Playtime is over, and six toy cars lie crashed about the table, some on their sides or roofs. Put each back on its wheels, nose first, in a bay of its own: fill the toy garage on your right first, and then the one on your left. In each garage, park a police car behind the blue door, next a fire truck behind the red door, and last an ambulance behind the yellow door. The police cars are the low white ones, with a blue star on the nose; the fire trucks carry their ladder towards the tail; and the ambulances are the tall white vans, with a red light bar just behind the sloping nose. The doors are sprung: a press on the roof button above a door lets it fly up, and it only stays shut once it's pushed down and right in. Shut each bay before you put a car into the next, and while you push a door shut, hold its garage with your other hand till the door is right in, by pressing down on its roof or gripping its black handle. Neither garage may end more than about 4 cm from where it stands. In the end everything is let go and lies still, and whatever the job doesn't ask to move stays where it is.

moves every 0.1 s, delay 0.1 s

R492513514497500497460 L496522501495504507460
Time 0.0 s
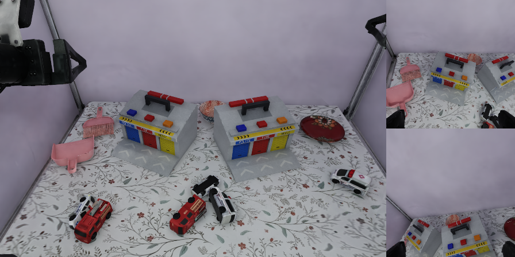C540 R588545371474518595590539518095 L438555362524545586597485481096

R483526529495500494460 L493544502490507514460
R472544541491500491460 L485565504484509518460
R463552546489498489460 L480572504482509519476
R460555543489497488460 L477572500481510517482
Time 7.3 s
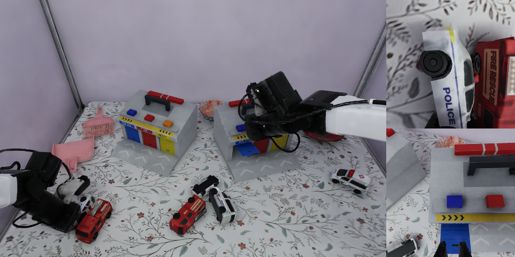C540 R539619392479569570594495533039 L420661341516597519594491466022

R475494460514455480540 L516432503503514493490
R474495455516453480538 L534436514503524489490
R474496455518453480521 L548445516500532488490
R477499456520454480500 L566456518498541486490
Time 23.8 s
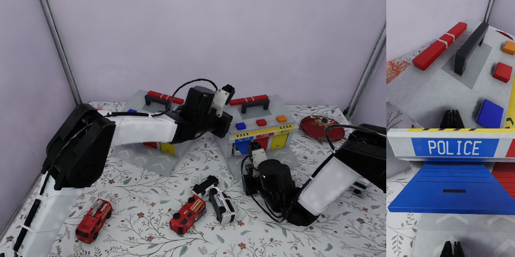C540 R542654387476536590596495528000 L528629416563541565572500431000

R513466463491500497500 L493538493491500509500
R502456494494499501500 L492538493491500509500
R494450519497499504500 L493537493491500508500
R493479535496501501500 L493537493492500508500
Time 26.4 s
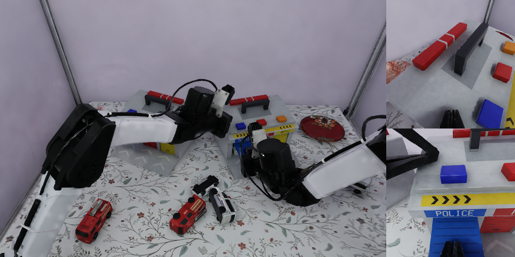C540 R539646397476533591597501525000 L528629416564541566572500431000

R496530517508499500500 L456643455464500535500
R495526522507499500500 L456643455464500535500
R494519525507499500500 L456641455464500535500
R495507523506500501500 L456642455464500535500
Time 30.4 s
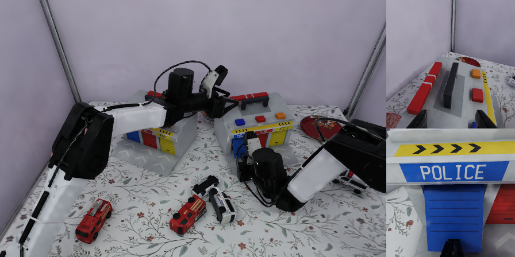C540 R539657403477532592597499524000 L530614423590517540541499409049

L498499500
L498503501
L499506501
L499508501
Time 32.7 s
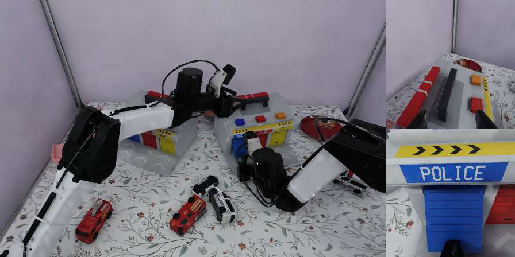C540 R539656403477532592597499524000 L537617425589518543544497410049

L517526514498497501500
L515520513
L513517513499498500500
L511516510500499500500
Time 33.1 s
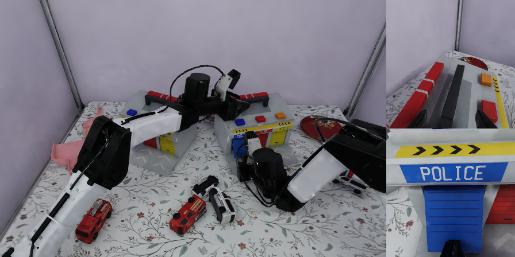C540 R539656403477532592597499524000 L541621429587518545546497411049

L509515509500499499500
L507515505
L505513502
L504511500499500501471
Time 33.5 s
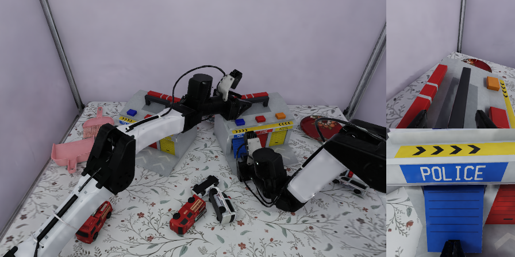C540 R539656403477532592597499524000 L542622431587517546547497412049

L504511500499500501471
L504511500499500501481
L504510501
L503509501
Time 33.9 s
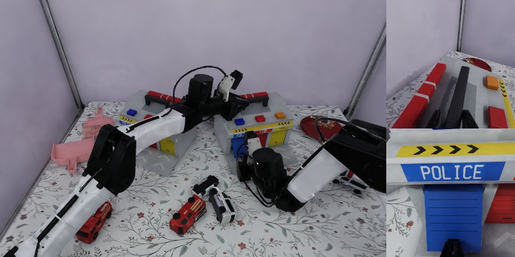C540 R539656403477532592597499524000 L543623431587518546547497412021

L502508500
R497497496501498500500 L502505495500504500479
R493494492502496501500 L504503489501507499479
R493494489502495500500 L504503488502508499482
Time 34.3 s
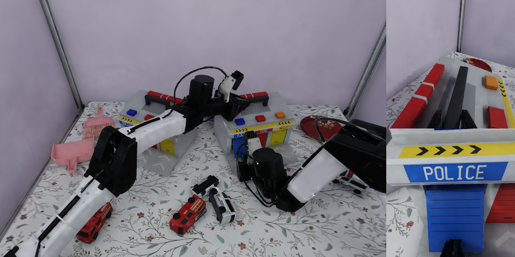C540 R539656402477532592597499524000 L543623431587517546547498412018

R494493488502495500500 L504503487502508500483
R495492489501495500500 L504500485502509499483
R496489490501495501500 L505497484503511498490
R496488491501495501500 L503499479502512498490
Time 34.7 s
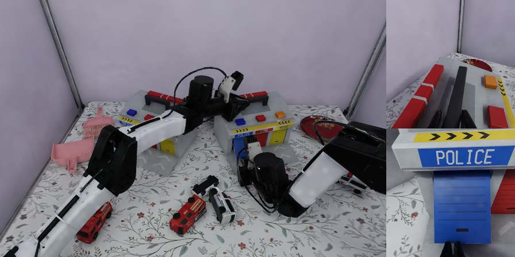C540 R539657399475532591596498527000 L543623431587516546547499412018

R496490490501495501500 L502502474501513499490
R497492491500495501500 L499504470500513500490
R498494491500495500500 L499507468500513501490
R500492493500496500500 L499509470499512501490
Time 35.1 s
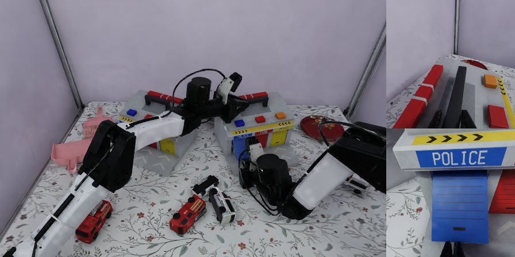C540 R539657396472533590596499530000 L542622428589514543543500410018

R501492494501497500500 L499512472498511502490
R500492496 L500512477498510502490
R499492498 L501512480498510502490
R498492499 L502512482497509502490
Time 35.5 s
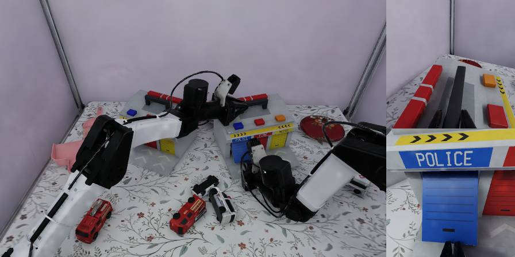C540 R540657394472534590595499530000 L541622425590513541541500409017

R497492500 L502512482497509502490
R497492500 L502512482497509502490
R497492500 L503512482497509503490
R497492500 L503512482497509503490
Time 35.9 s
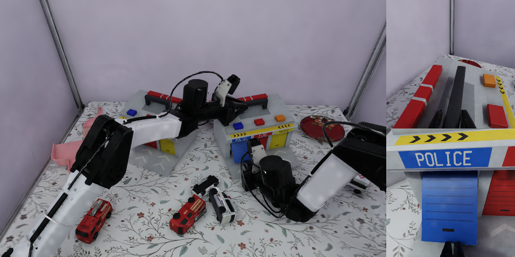C540 R540656394471534590595498531000 L541622425590512541541500409017

R498494500 L503512482497509503490
R499497500 L503513482497509503490
L503512482497509503490
L503512482497509503490
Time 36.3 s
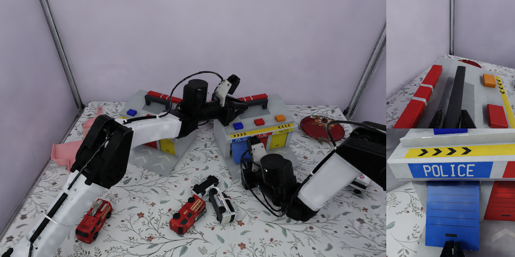C540 R539655394470532590595499532000 L541622425590512541541500409017

L503512482497509503490
R499499508500506500500 L507545472488510511490
R498498516500512501500 L512577461478510520490
R494496522503513503500 L513602452472512525490
R491497526505512505500 L515625444467513530490
R497516524502508501500 L511633447466512529490
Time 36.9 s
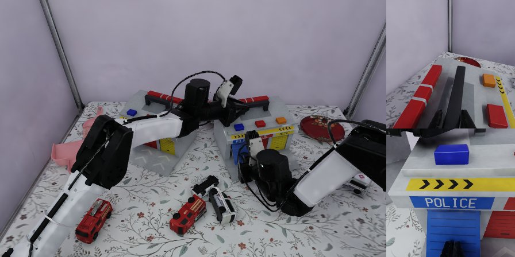C540 R536648399475525593597501526000 L543623423591517539539501408017

R503532523500505498500 L507641451465511528490
R502532522499503498500 L503640452466510528490
R499527523 L501640451466509528490
R500528520497501497500 L500640449466509527490
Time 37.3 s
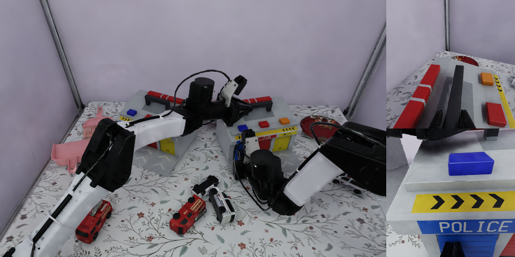C540 R535652403477522595597501523000 L544623424591518538538501408017

R501530516495501496500 L500640448466509527490
R504526511495501496500 L501640446465510527490
R505520511496502497500 L501640446465510527490
R505517511497502497500 L501640446465510527490
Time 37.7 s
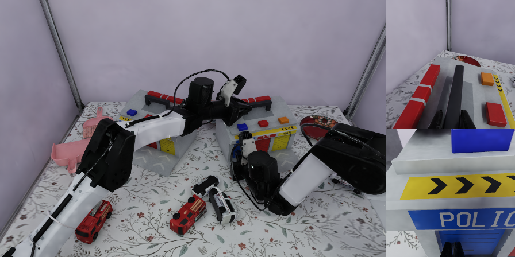C540 R534655404477523594597501524000 L544623424590518539539501408017

R505517511497502497500 L501640446465510527490
R505517511497502497500 L501640446465510527490
R505517511497502497500 L501640446465510527490
R505517511497502497500 L501640446465510527490
R505517511497502497500 L501640446465510527490
R512511496498505499500 L500611460473505520490
R519504480499507500500 L498582475481500513490
R520495469499508501500 L495555483487498508490
R519481463501508503500 L493529491493496504490
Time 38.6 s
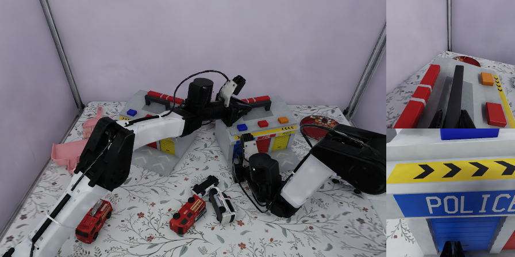C540 R539659400480527594598497521000 L543623423590517540541501409017

R506459473504508508500 L491517496495496502534
R502452483505508511500 L490504499497496500534
R505453491505509512500 L492504499497498501531
R509460491503510510500 L490504500496498501500
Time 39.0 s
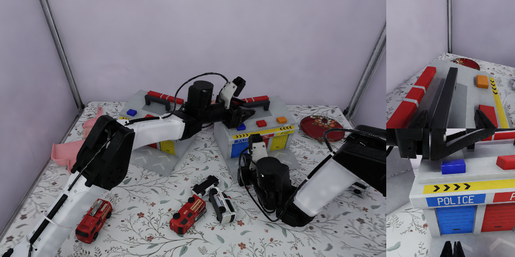C540 R538644393480519596598504519000 L544622422590515541542501409048

R510465490501509508500 L480494493496500502500
R508465489500508508500 L471483486496502503500
R506462490498507507500 L459474481494501506530
R505462492497506506500 L452462481495499506530
